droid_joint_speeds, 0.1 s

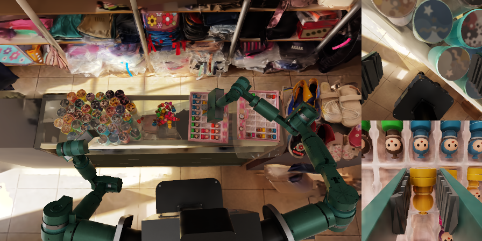R joints -35 74 40 -65 55 79 -34, 503 -104 45, 11 30 -95, 99 -13 7, 22. L joints 53 92 -99 -121 13 140 -36, 363 466 108, 29 -1 -96, 60 -78 19, 80. Camera 78 45 1272, 30 -1 -95, -6 -100 -1

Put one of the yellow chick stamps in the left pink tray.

[0.01, 0.03, -0.01, 0.02, -0.01, -0.01, 0.02, 0.78, 0.00, 0.00, 0.00, 0.00, 0.00, 0.00, 0.00, 0.00]
